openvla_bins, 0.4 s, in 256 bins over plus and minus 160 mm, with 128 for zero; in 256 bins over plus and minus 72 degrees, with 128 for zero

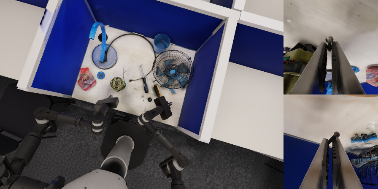R 200 66 1167, 56 -19 80, -40 -91 7, 4. L -216 19 1165, 9 -40 91, -97 16 17, 6. Camera 1228, 0 -9 -100

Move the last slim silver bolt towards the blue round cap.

49 133 119 124 124 87 0 72 65 128 121 128 89 0
